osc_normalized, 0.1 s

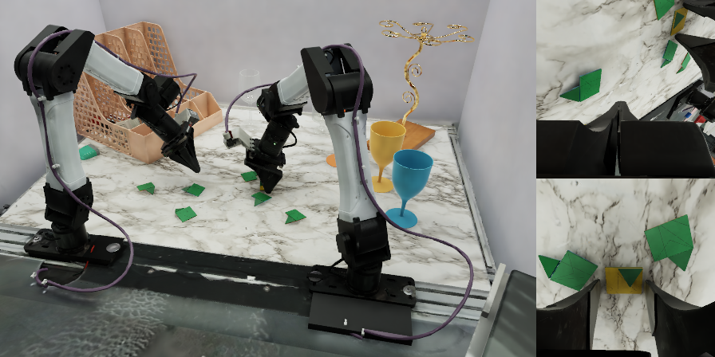R 315 -54 17, -8 41 -91, 98 21 0, 48. L 274 118 69, 10 -63 -77, 9 -77 64, 0. Camera -641 -243 687, 81 16 -56, 19 -98 0

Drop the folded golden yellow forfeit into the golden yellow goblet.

[0.000, -0.002, 0.001, 0.000, 0.000, 0.000, 0.21, 0.000, 0.000, 0.000, 0.000, 0.000, 0.000, 1.00]
